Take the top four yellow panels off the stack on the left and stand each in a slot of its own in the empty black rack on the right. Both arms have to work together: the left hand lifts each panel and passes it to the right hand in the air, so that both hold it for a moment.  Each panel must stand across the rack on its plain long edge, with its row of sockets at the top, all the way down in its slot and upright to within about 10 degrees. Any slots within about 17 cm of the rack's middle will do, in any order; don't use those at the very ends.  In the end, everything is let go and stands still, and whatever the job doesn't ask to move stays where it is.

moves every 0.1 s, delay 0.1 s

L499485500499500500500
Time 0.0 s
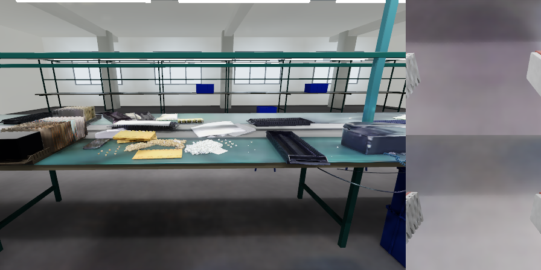C515 R598685381498569573600501502070e605644256 L404695366500568573600498502070e398646240 E500515

L496470498498498500500
L495455499498498500489
L495448499497498500489
L495446499496498500489
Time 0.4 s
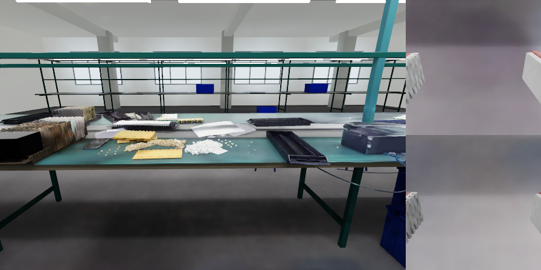C515 R598685381498569573600501502070e605644256 L404681366499570571600498503063e397646244 E500515

L495446499496498500492
L495445499497498500490
L495444499497498500492
L495444500497498500490
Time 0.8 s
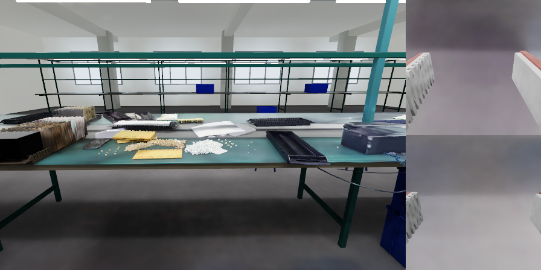C515 R598685381498569573600501502070e605644256 L402658365498574567600498506050e396644259 E500515

L495444500497498500492
L495444499497498500490
L496444499497498500492
L496443500498498500493
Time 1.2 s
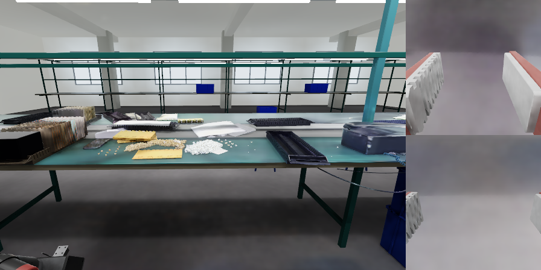C515 R598685381498569573600501502070e605644256 L401635365496577563600499508037e396635280 E500515

L496443500498497500495
L496443499497497499500
L496443499497498499500
L496443500497498500500
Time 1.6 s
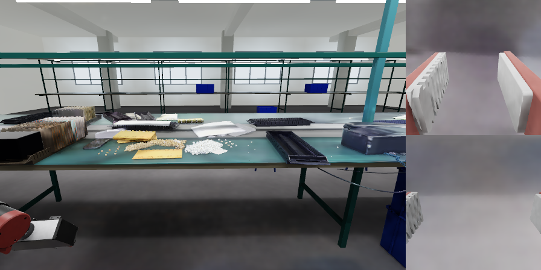C515 R598685381498569573600501502070e605644256 L399611365494580560599499511032e397618301 E500515

L496444499497498500500
L496444499498498499500
L496444499498498499500
L497443498497498500500
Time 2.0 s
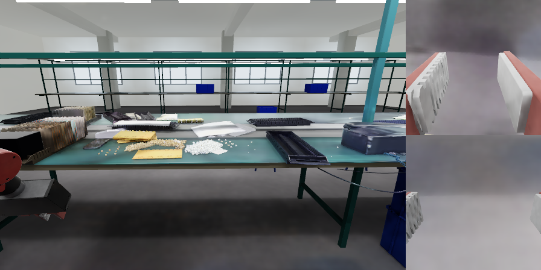C515 R598685381498569573600501502070e605644256 L398588365493582556599500513032e399595315 E500515

L497443498497498500500
L496444498497498499500
L496450498502498500500
L498467499499498499500
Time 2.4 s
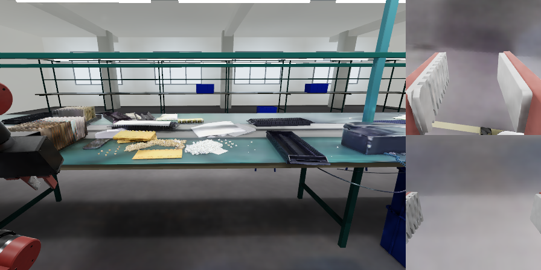C515 R598685381498568573600501501070e605643256 L397564365491584553599501515032e400571320 E500515

R500498500 L498476499499499499500e482473498
L497481498496500500500e488474499
R500503500 L497479498498499500500
R500505499 L498482499497499499500
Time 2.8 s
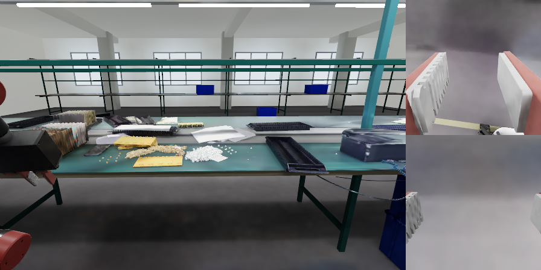C515 R597690380499568573600501500070e602642255 L395562366492585552599500515032e393567321 E500515

R500507499 L499492499
R500508499
R501510500
R500509500
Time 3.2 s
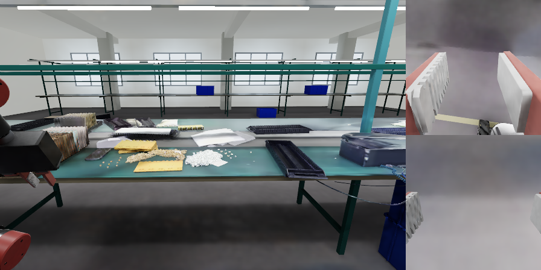C515 R598696381499568573600501500070e602644255 L395564366492586550599500516032e394568321 E500515

R500506499
R500503500
hold
hold
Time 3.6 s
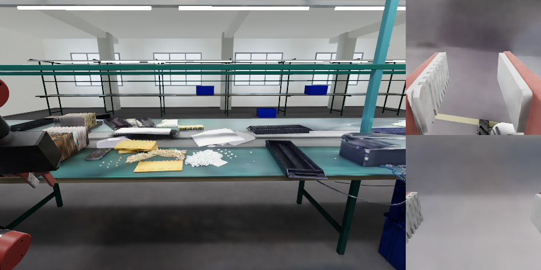C515 R598698380499569573600501500070e602644255 L395564366492587549599500516032e394568321 E500515

hold
R500484499
R500469497
R500455497500500500492
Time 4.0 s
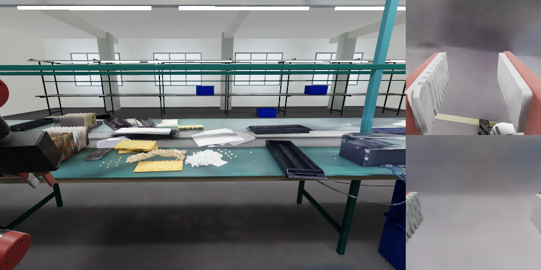C515 R597694380499569573600501501070e602644254 L395564365492587549599500516032e394568321 E500515

R500446496500500500492
R501443496501500500490
R501444497501501500493
R501444497500501500492
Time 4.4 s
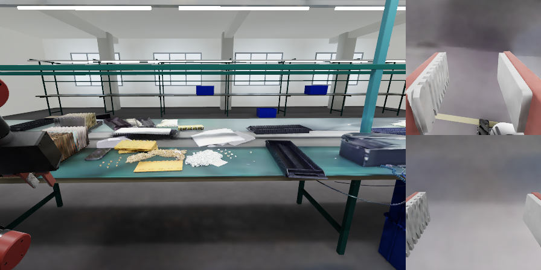C515 R596672378499568573600501501060e603643256 L395564365492587549599500516032e394568321 E500515

R500443497500500500494
R500442497500500500491
R501442497501500500493
R501442497501500500492
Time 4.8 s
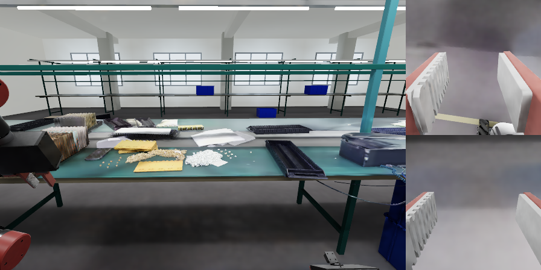C515 R596648376499569573600501501050e604640267 L395564365492587549599500516032e394568321 E500515

R500443496500501500494
R500442497500501500491
R500442497501500500493
R500442497501500500492
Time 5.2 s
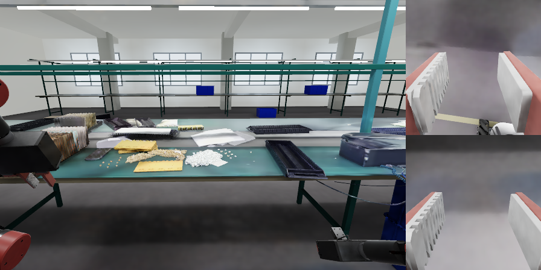C515 R596624374499569573600500501040e604631283 L395564366492587549599500516032e394568321 E500515

R501442497501500500494
R501441497501500500492
R500441497501501500493
R500441497
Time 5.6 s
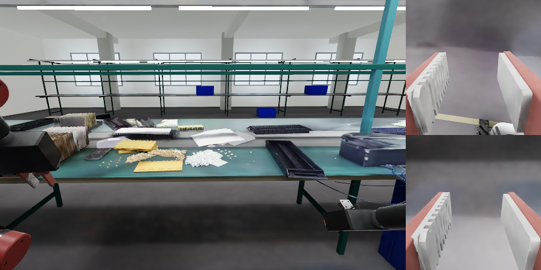C515 R596600373499568573600500501031e605616300 L395564366492587549599500516032e394568321 E500515

R500441497
R500441497
R500445496504500500500
R498465498500500501500
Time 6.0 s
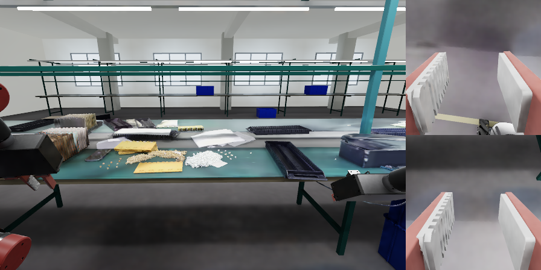C515 R601573368500566575600500500029e605593308 L399562362492587549599500516032e398566318 E500515

R498467498503500501500e472472501
R499474498500500500500e485473500 L500503500
R499488499496500501500 L500505500
R499475499502500501500 L500507499
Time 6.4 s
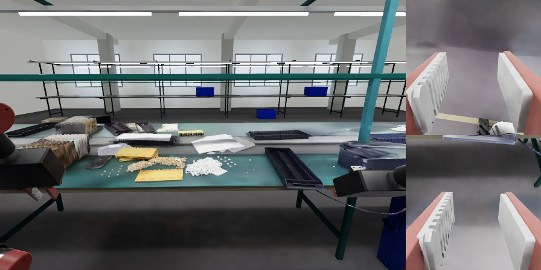C514 R596573371499566575600500501029e591593314 L395571365492587549599500516032e393575320 E500515

R500474498499500500500 L500509500
R500468498503500500500 L500508500
R500474499500500500500 L500507499
R500486499495500500500 L500508499
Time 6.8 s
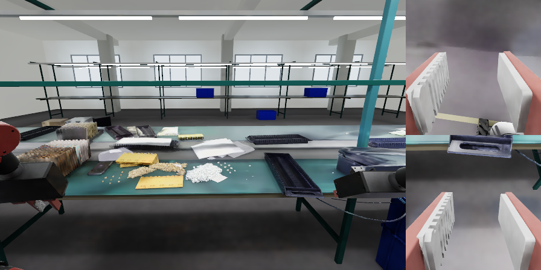C515 R597575373498564576600501502029e592597316 L396583366492587549599500517032e394586318 E500515

R500474498501500500500 L500509499
R500473498499501500500 L500509499
R500469498503501500500 L500508499
R500474499500500500500 L500509499
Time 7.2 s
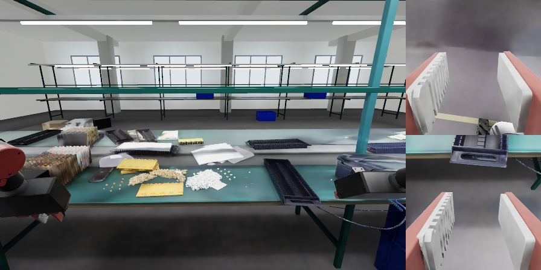C515 R598573367500565576600501500029e593594311 L396590363492587549599500516032e393592312 E500515

R500486499495500500500 L500509499
R500474498501500500500 L500509499
R500473498499500500500 L500509499
R500469498503500500500 L500509499
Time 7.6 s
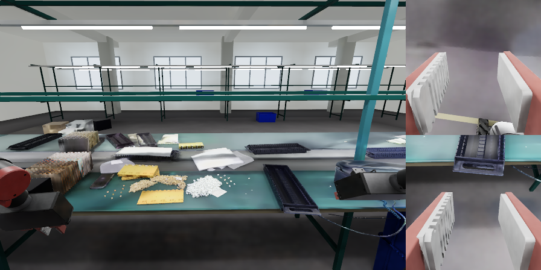C515 R596575372499565576600501500029e591596317 L395602368492587549599500517032e391603313 E500515

R500474499500500500500 L500509499
R500486499495500500500 L500509499
R500474498501500500500 L500509499
R500473498499500500500 L500509499
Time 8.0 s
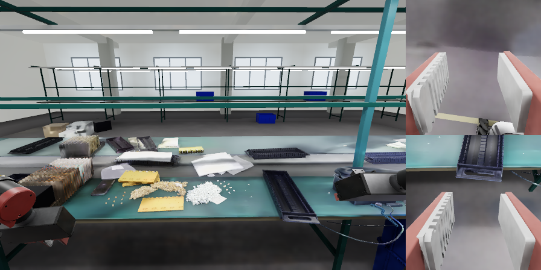C515 R597576367500566575600501500029e592596312 L396611365492587549599500516032e391611305 E500515

R500468499503500500500 L500509499
R500474499501500500500 L500509499
R500486499495500500500 L500509499
R500475498501500500500 L500510499
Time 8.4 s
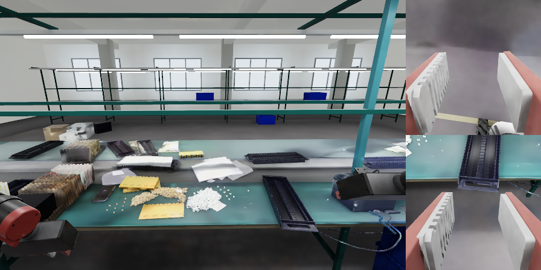C514 R597572367499565576600501500029e592593313 L396618365492587549599500517032e390615298 E500515

R500473498499500500500 L500509499
R500469498503500500500 L500509499
R500474498500500500500 L500509499
R500486499495501500500 L500509499
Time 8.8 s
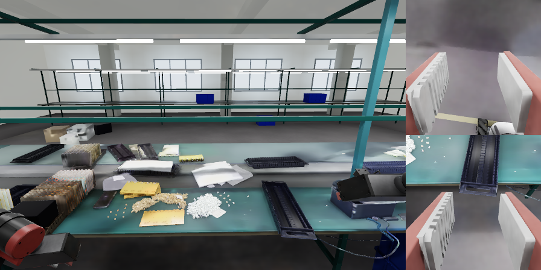C515 R595573364499564577600501500029e590595311 L394629362492587549599499517032e387623289 E500515

R500474499501500500500 L500509499
R500473498499500500500 L500509500
R500474498500500500500 L500509499
R500480499497500500500 L500509499
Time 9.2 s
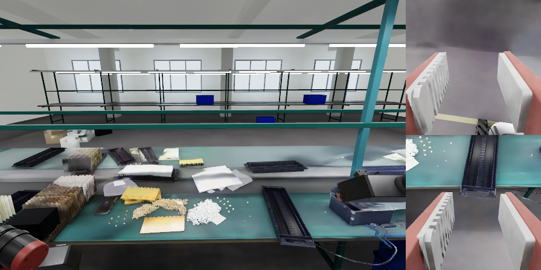C515 R597574366500565576600501500029e592595313 L397639364492587549599499517032e389628285 E500515

R500476499499500500500 L500509499
R500481499499500500500 L500510499
R500492499 L500510499
R500498500 L500510500
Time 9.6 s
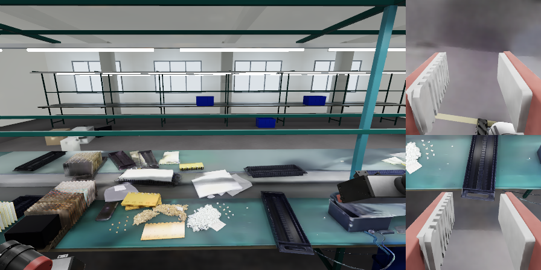C515 R595576365499566575600501500029e590596312 L394648364492587549599499517032e386632279 E500515

L500510500
L500508500
L500505500
L500503500
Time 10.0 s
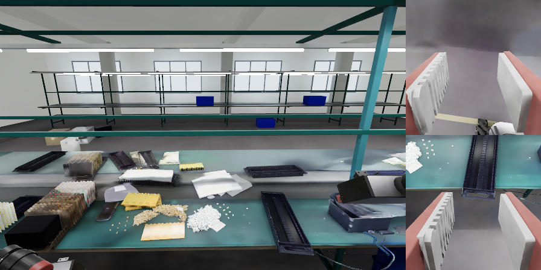C515 R595576365499566575600501500029e590596312 L394651364492587549599499517032e386633277 E500515

hold
hold
hold
hold
E500649
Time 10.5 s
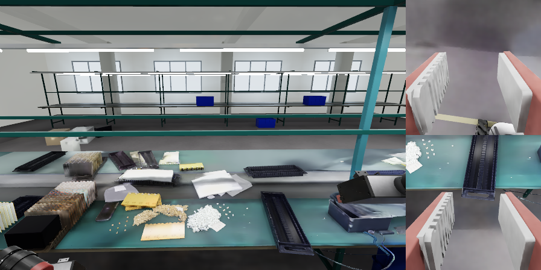C515 R595576365499566575600501500029e590596312 L394651364492587549599499517032e386634277 E500519

E500649
E500606
E500536
hold
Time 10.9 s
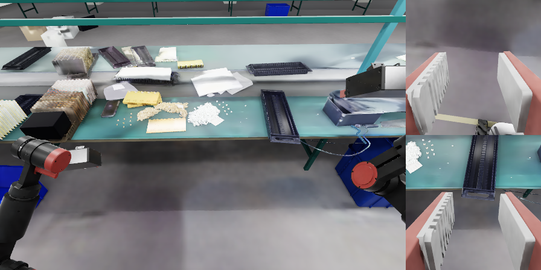C544 R596572362500566575600501500029e591591310 L395647362493587549599499516032e387629276 E500544

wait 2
B505500499
B510500499
B515501499
B518501498
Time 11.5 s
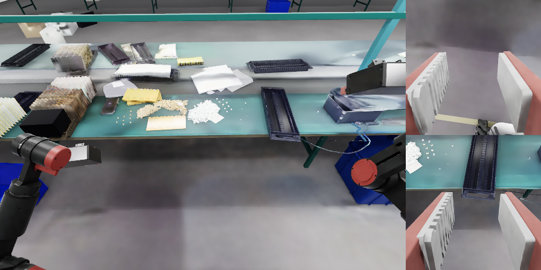C544 R596571362500566575600501500029e591591310 L395647363493587549599499516032e387629276 E500545

B519501498
B519502498
B519502498
B519502498
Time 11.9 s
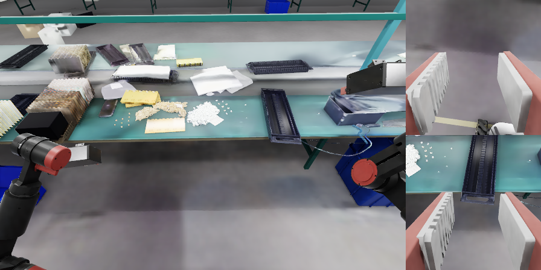C545 R598572362500566575600501500029e593592309 L398647362493587549599499516032e389630275 E500545

B519502498
B519502498
B519502498
B519503498
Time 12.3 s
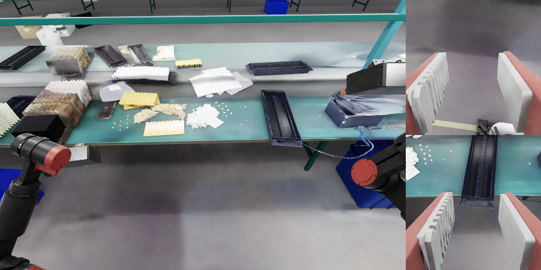C544 R597568364499566575600501500029e592588312 L396643363492587549599499517032e388626276 E500545

B519503498
B519503498
B519502498
B519502498
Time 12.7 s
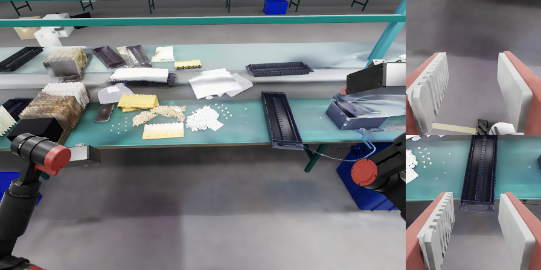C545 R595569362499566575600501501029e591589310 L394644360492587549598499517032e387627273 E500545

B519502497
B519502497
B519502498
B519502498
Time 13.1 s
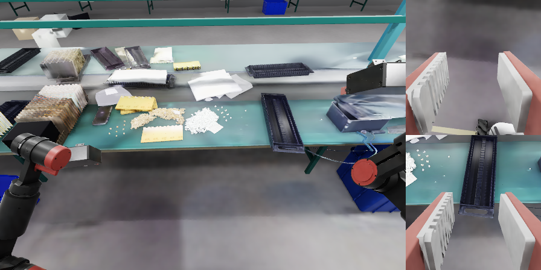C544 R596570362499566575600501500029e591590310 L395645361492587549599499517032e387627274 E500545

B519502498
B519503498
B519503498
B519503498
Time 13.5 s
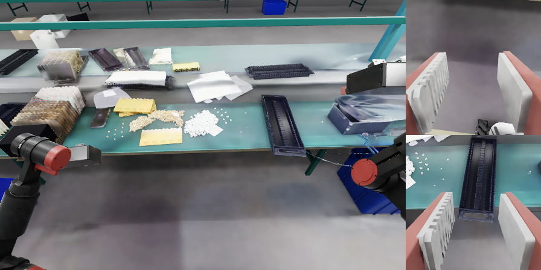C545 R595571359498566575600501501029e591591307 L394646356492587549598499517032e387629269 E500545

B519502498
B519502498
B519502498
B519502497
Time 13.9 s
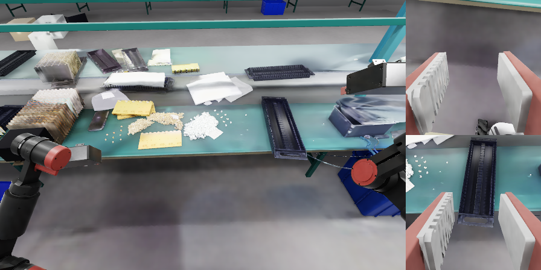C545 R596569364499566575600501501029e591588311 L395644361492587549599499517032e388626274 E500545

B519502497
B519502498
B519503498
B519503498
